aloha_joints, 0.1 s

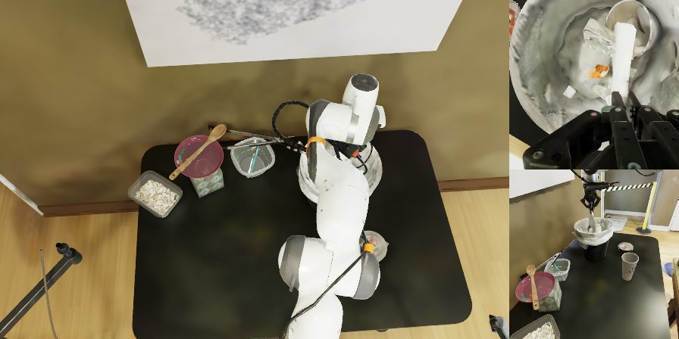R joints -15 31 0 -73 -2 105 32, 691 -195 368, 0 -3 -100, 73 68 -2, 9. Camera -23 97 1602, 46 0 -89, 0 -100 0
[-0.261, 0.543, -0.004, -1.274, -0.035, 1.837, 0.554, 0.10]

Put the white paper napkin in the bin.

[-0.282, 0.571, 0.010, -1.323, -0.010, 1.912, 0.505, 0.00]
